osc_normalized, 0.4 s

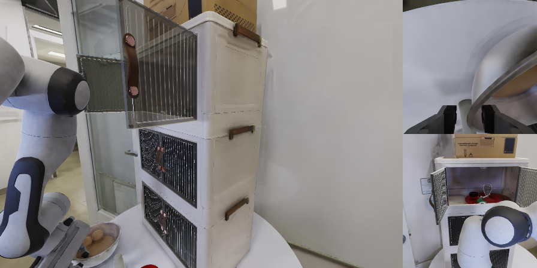R 336 244 72, 42 -46 -78, 85 50 16, 27. Camera 82 -322 629, 90 40 -20, 41 -91 1

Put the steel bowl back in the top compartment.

[0.003, 0.001, -0.008, 0.000, 0.000, 0.000, 0.23]
